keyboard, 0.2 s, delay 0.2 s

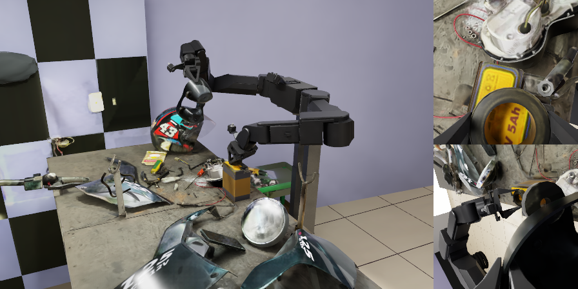R -92 358 1790, 27 62 -74, -15 79 60, 5. L 77 629 1548, -34 84 43, 78 0 62, 54. Camera 784, 0 34 94, 100 0 0

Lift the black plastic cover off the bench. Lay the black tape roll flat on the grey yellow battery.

R> a1 x5 L> x13
